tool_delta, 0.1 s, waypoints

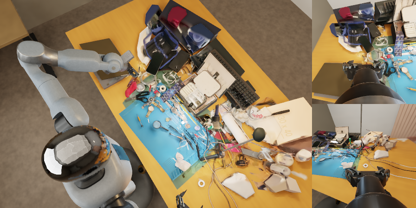R 197 1239 -40, 55 58 60, 73 3 -69, 103. L -134 1221 702, 27 87 40, 57 20 -80, 100. Camera 1352, 0 94 35, 100 0 0

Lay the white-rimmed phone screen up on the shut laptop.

L536512521510503484501
